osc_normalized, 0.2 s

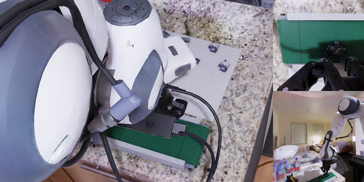R 430 -74 54, 1 0 -100, 26 96 0, 23. Camera 9 -204 863, 51 19 -84, 10 -98 -16

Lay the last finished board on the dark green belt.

[-0.009, 0.002, -0.022, 0.000, 0.000, 0.000, 1.00]
